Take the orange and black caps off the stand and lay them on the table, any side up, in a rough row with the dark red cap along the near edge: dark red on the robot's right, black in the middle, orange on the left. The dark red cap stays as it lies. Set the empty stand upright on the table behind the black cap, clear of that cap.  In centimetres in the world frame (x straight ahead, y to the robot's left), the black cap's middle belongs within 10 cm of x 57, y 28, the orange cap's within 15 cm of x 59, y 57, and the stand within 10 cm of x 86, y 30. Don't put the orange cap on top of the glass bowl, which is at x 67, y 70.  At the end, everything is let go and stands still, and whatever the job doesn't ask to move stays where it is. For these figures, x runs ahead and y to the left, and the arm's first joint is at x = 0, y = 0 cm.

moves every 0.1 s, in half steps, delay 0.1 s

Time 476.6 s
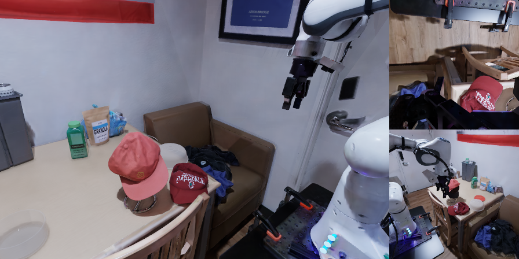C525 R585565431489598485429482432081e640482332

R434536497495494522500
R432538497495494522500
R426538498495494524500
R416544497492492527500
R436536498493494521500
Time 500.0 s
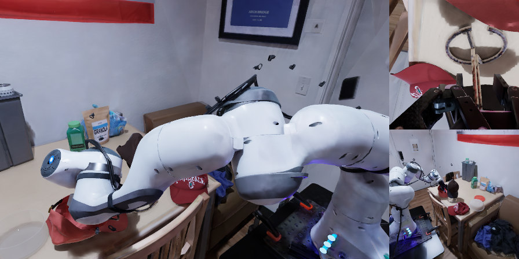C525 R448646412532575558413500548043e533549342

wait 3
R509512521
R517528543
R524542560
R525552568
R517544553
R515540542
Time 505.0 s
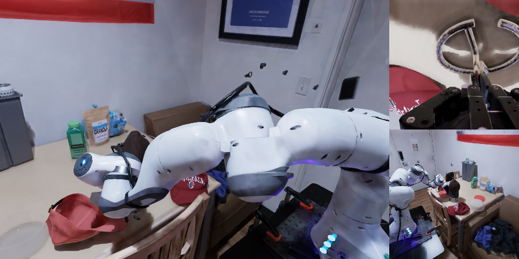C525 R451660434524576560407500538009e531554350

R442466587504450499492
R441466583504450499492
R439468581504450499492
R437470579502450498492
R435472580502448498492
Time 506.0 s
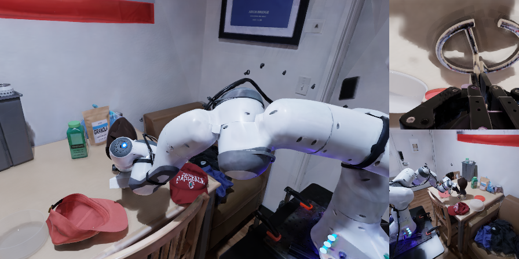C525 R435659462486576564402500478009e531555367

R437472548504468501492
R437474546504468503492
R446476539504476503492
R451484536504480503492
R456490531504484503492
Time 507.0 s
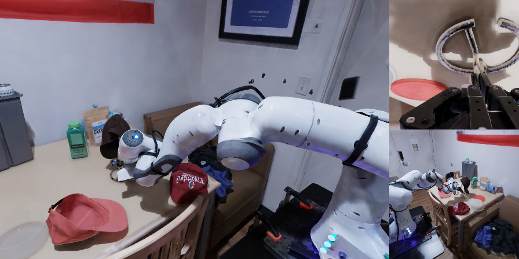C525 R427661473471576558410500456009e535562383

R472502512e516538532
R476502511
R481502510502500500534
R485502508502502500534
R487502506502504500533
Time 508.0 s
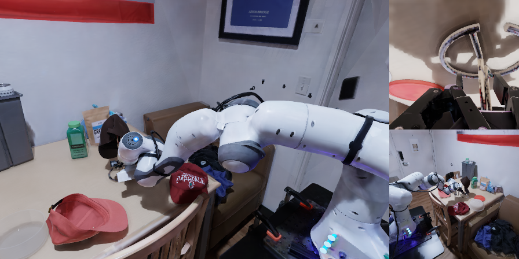C525 R426663475471575559411501455043e536567387

R482484496
R491490495
R496496497
hold
R504504501
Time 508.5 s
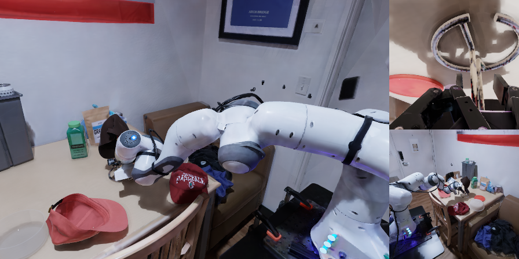C525 R423661474470575559411500455043e537567387

R504502501
hold
hold
hold
R513472479
R524444457
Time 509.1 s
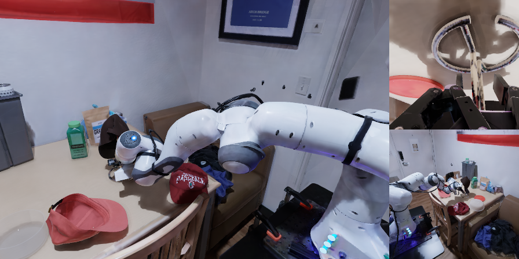C525 R423661474470575559411500455043e536565385

R536422444504496497500
R550408438509494493500
R563410448518488488500
R576418459524484485500
R584428475530478484500
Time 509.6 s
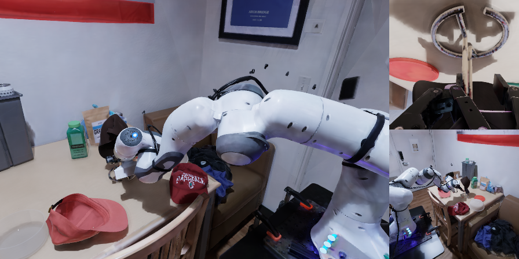C525 R424650467467571562414505449043e533553376

R585434483532476484500
R582436487532474484500
R578434488534472484500
R572430487536472485500
R568430489538470485500
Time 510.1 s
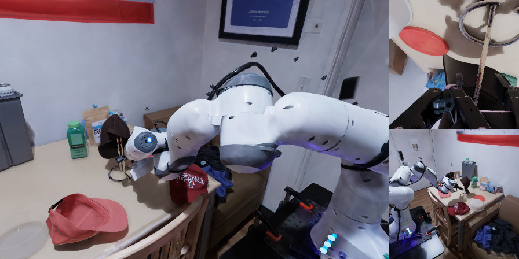C525 R435640465462560570426526438043e531547359

R552446491528478489500
R535464493517486492500
R521476497508494497500
R510478499
R506478501
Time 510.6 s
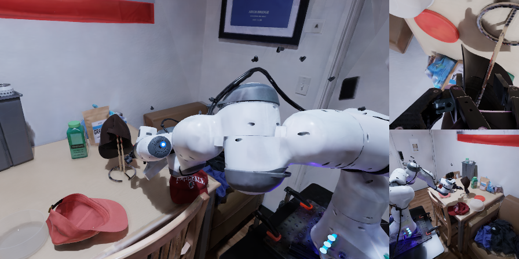C525 R442635464458553574434539435043e532549348

R504478499
R504482499
R504488497
R503494496
hold
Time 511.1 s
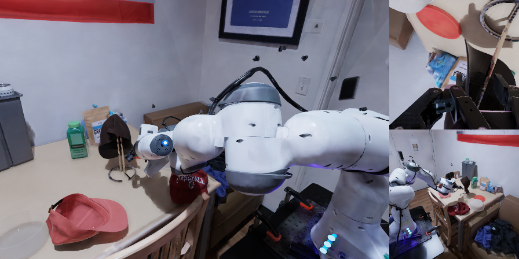C525 R442632464457552574435539435043e532549347

hold
hold
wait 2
R490510527498496498500
R483522550501490496500
R481524554499490496500
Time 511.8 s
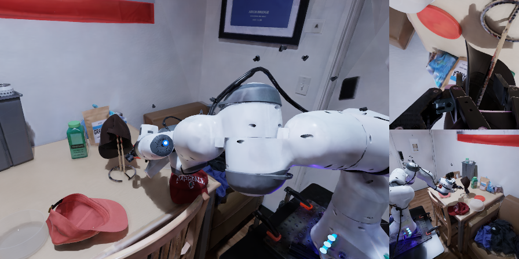C525 R443632464457552574436540435043e532549348

R470534557499490496500
R465540550498492498500
R460542541498492498500
R464540528500492498500
R467538524
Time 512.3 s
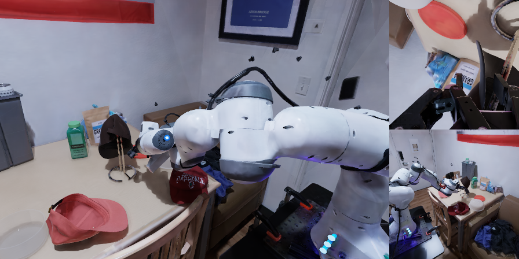C525 R441634474456553572438540432043e531551358

R469536520
R471536518
R475536519
R477534521
R479534521
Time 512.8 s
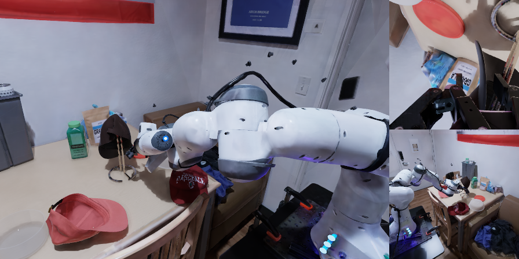C525 R437637477454553571440540431043e531554363

R479534521
R482530516
R484528512500500498460
R487526506500500498460
R489526505499500496461
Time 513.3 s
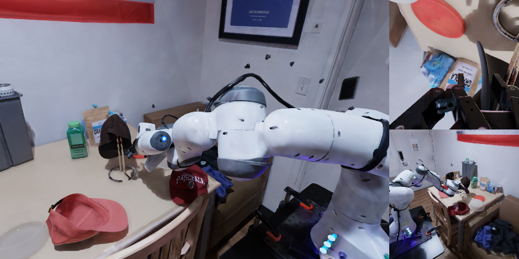C525 R436638479453552571440540431035e531556366

R491524505499500496471
R493524505498502498481
R493518505500500498491
R496514503
R500514500
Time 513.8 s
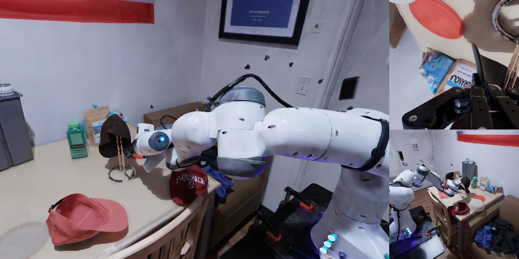C525 R434639480454553571440541431002e531556368

R502514498
R504514497
R504514497
R504514497
R504512497
R504512497
R506512497
R506512497
R506512497
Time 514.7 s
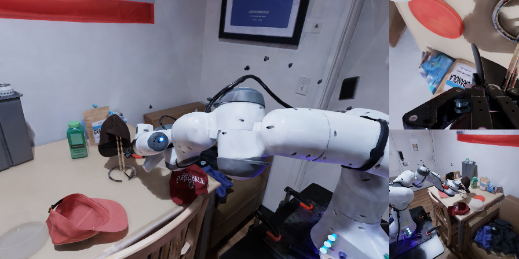C525 R434640480454553571441541431001e531555369

R506510497
R506510497
R506510497
R506510497
R506510497
R506510497
R506508497
R506508497
R506508497
R506508497
R508474497
R512440498
R512392498
R510346499
R508354497497504504499
R511342493496504503499
R517344490494504501499
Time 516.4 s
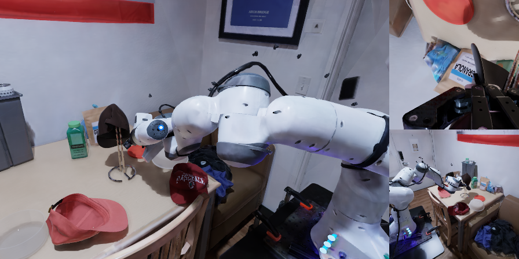C525 R433626482454552572441543431001e532546369

R522336487494504501499
R522324487494502501499
R524318487492502501499
R526320485492502501499
R526324483490502501499
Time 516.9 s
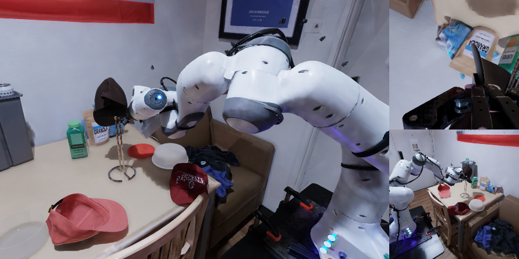C525 R432594483454550574440544433001e538524370

R527328481490500501499
R525382477490500499499
R525436475490498499499
R526484473490498499499
R521510475490500499499
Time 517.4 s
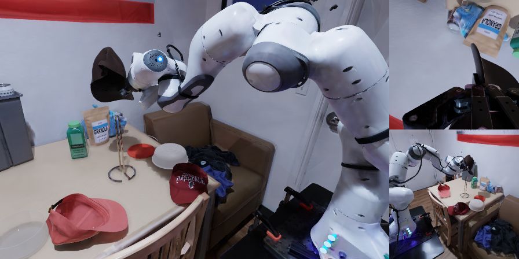C525 R433570484454550573440543433001e546508372

R521516479492500499499
R519508480494500499499
R518500484
R514496488
R509494489
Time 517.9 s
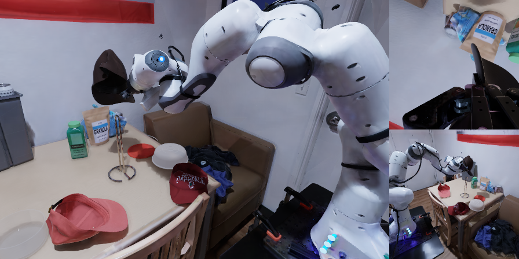C525 R434573482455553572440542432001e547506372

R505496495
hold
hold
R497500504
R495500505
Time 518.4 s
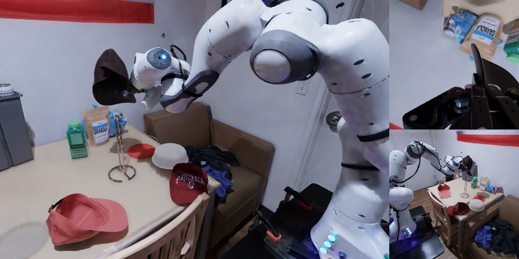C525 R436572481455554571440541431001e549504371

R495500505
R496500503
R496502503
R496502503
R496504503
R496504503
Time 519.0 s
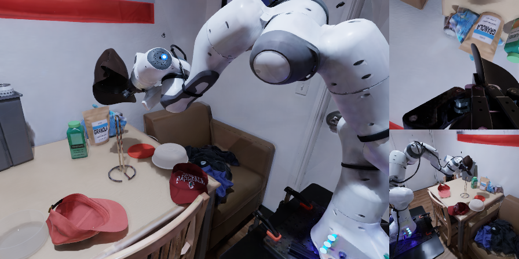C525 R436572481455553571440541431001e549504371

R496500503
R496498501
R496496501
R496496501
R496496501
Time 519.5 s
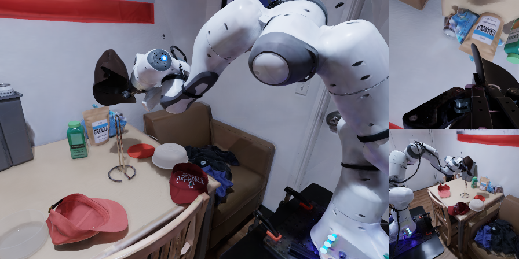C525 R436572481455553571440541431001e548505371

R498498502
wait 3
R521500479490500497500
R540500455481498493500
R559500433471496488500
R563496432471496488500
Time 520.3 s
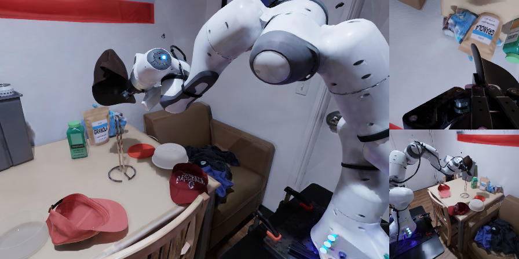C525 R436573480455555570441540430001e550503372

R573492419470494486500
R580492410466492485500
R588500399462492483500
R574500411470492486500
R576508409470490484500
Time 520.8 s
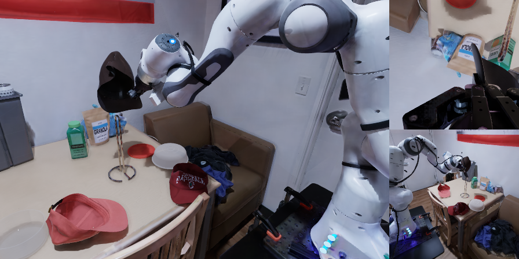C525 R445573470458569559444532423001e562492375

R577520407466490483500
R574526411466490483500
R572538413462488481500
R569548416462488481500
R560546427466488483500
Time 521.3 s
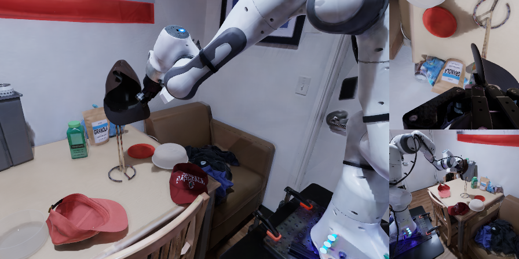C525 R456579458463584540449518416001e572485377

R553556434466488483500
R548566438466488481500
R544566443466488483500
R537572446466488483500
R535578448464488483500
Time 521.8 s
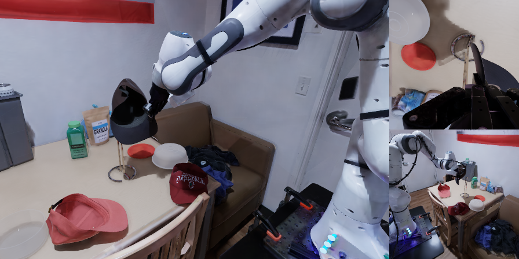C525 R464592450470593520454504411001e573485380

R530574454468488484500
R526576455466488483500
R522576456466488483500
R518570458466488485500
R515572460466488485500
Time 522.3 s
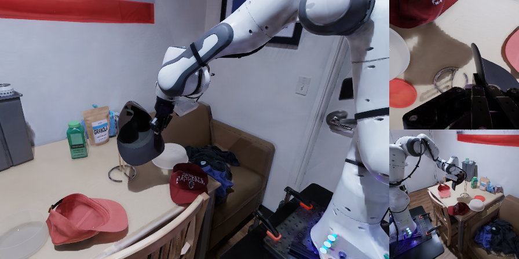C525 R470607444479598501458491410001e570488385

R516574458464490485500
R515568460466490485500
R515570460464490485500
R515572460462490485500
R513566461463490487500
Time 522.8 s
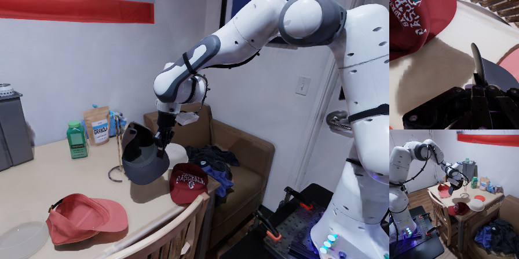C525 R475622438489597479460477411001e565496392

R513570461463490487500
R515572462461490487500
R513568461463490487500
R513570463463490487500
R511566465465490487500
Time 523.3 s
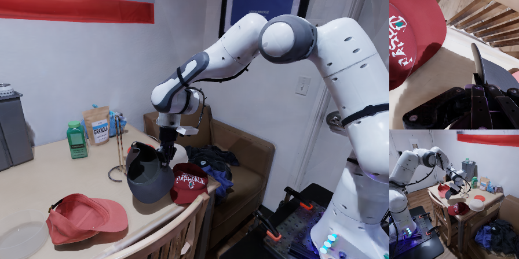C525 R480637432499591459460462416001e559507400

R508560467467492490500
R501536476477494493500
R496528481482496496500
R494520485488496498500
R494516485490496499500
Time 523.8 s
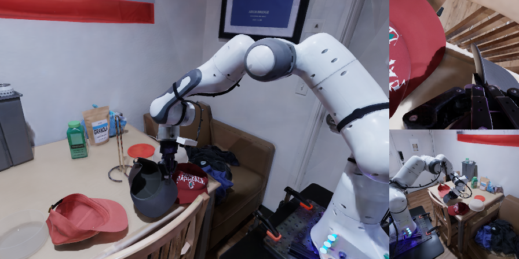C525 R483649429506585447460453421001e555519407

R494510487490496499500
R496506487492496499500
R495504489494498499500
R495504489494498501500
R497504490494498501500
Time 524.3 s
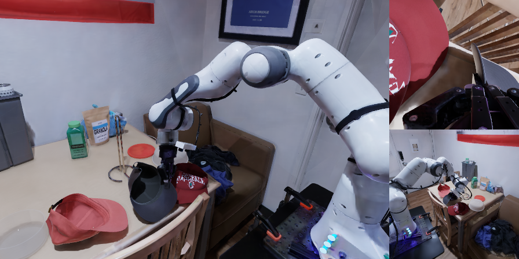C525 R483654428507583445460452422001e554524408

R495504489
R495504489
R493500489496498501539
R493498489496498499539
R493496489496498499535
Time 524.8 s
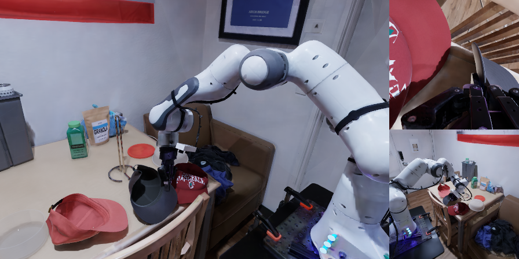C525 R483656428507583445460451422014e554526409

R495494489496498499526
R497492490496498499516
R497490490496498499507
R499490492
R501492494
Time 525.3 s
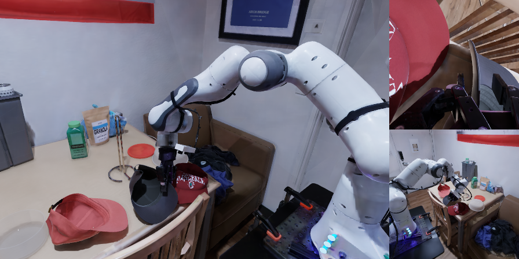C525 R482656427507582444461450422040e553526409

R504496499
R504498501
R504500501
hold
hold
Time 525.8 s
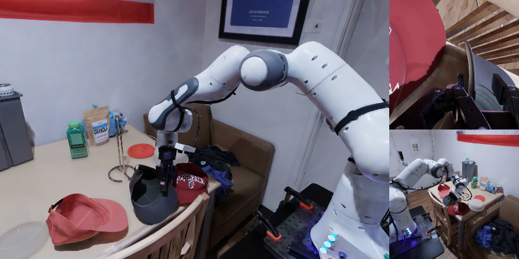C525 R482655427507582443461449423040e554526409

hold
hold
hold
hold
R497460524504500501500
R494420548
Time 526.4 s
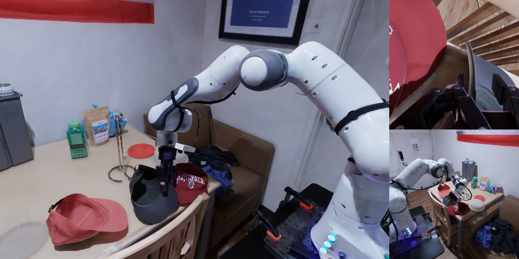C525 R482655427507582443462450423040e554525409

R495376552514502502500
R498346548524502503500
R504330531534502502500
R513324512538500501500
R521376497530500500500
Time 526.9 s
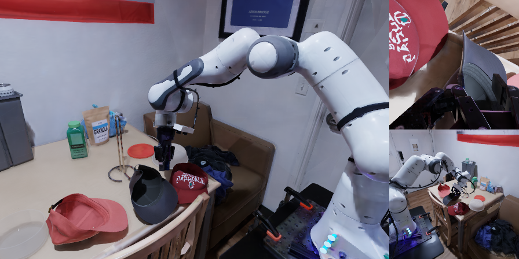C525 R478631437505588454463459417040e558515406

R524428489520500501500
R526478489512502500500
R525508495506502499500
R520516499506502499500
R514510500
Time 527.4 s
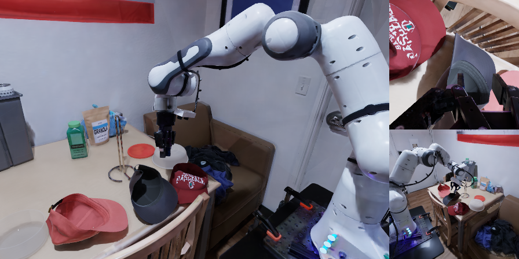C525 R480621436506591460463464414040e562504400

R508502497
R505494495
R503490496
R500492498
R500496500
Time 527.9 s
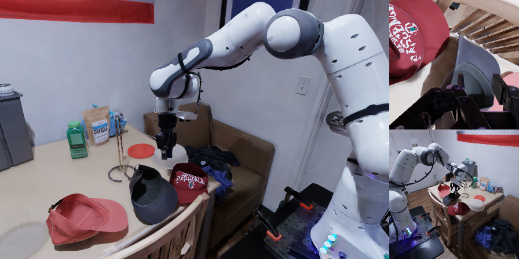C525 R481622436506592462462467413040e562503399

hold
R498504500
R498504500
R496504499
R496502499
R496502501
R496502501
R496502501
R496502501
R496502501
R496502501
R496502501
R496502501
R496502501
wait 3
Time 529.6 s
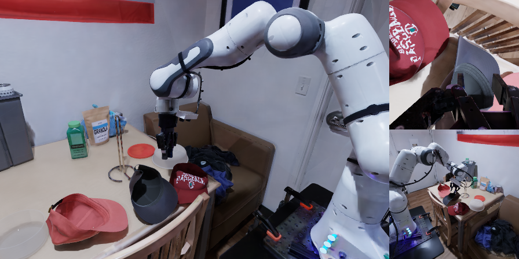C525 R481622436505592462462467414040e562502398

hold
hold
hold
hold
hold
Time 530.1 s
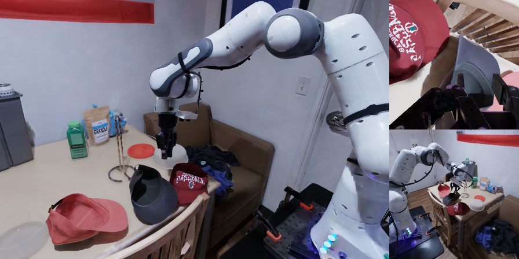C525 R481622436505592462462467413040e562502398

done
